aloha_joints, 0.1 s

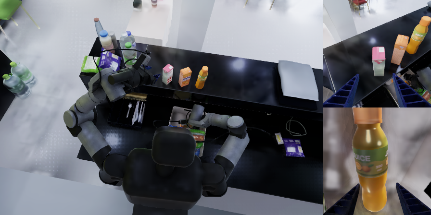R joints -87 -52 99 -95 114 -61 66, 441 -209 45, 24 -10 -97, 96 18 22, 64. L joints -90 69 -19 -107 85 83 63, 460 88 582, 70 -54 -47, -61 -79 -1, 60. Camera -132 10 1352, 46 3 -89, 10 -100 2
[-1.576, 1.206, -0.327, -1.859, 1.487, 1.441, 1.093, 0.58, -1.519, -0.906, 1.725, -1.653, 1.986, -1.060, 1.150, 0.62]

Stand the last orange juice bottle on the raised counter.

[-1.576, 1.206, -0.327, -1.859, 1.487, 1.441, 1.093, 0.58, -1.509, -0.891, 1.729, -1.627, 1.983, -1.052, 1.137, 0.29]
